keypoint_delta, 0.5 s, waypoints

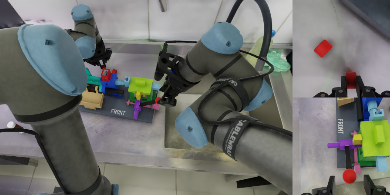R 32 568 316, -41 91 8, 19 0 98, 48. L -253 740 596, 0 100 -1, -89 -1 -46, 17. Camera 1020, -4 88 48, 100 4 0

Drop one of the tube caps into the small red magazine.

R500500500499500495501500504 L536338413512499517487499485
